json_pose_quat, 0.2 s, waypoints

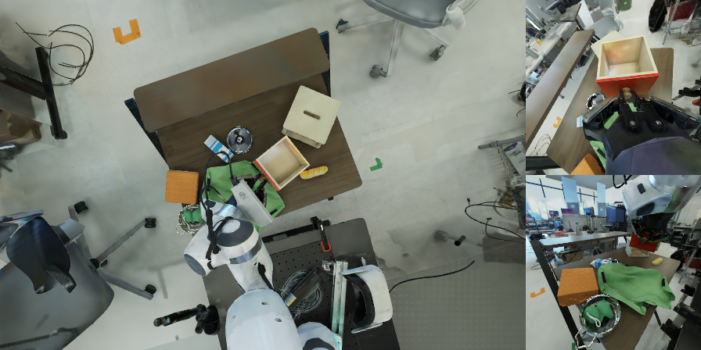R 548 49 160, 49 -56 -67, -86 -42 -28, 23. Camera 501 54 1126, 6 -2 -100, -22 -98 0
{"arm": {"position": [0.548, 0.049, 0.160], "rotation": [0.092, 0.743, -0.532, 0.395], "gripper": 0.023}}

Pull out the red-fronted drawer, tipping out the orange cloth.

{"arm": {"position": [0.558, 0.025, 0.098], "rotation": [0.117, 0.755, -0.506, 0.400], "gripper": 0.000}}
